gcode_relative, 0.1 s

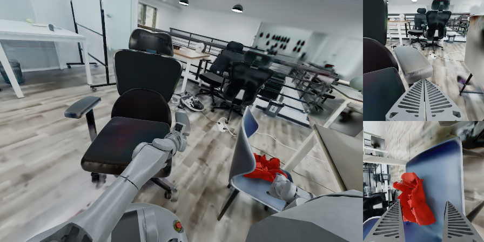R 142 -764 558, 46 -63 -63, -38 50 -78, 106. L 451 -312 671, 68 -60 -43, -66 -75 1, 0. Base. Head -22 35. Camera -115 4 1173, 76 -38 -53, -32 -93 19

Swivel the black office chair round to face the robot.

T1 G91 G1 X0.0 Y0.0 Z0.0 A0.0 B0.0 C0.0 S107.7
T2 G91 G1 X3.2 Y-1.2 Z-1.0 A0.2 B-0.1 C0.0 S0.0
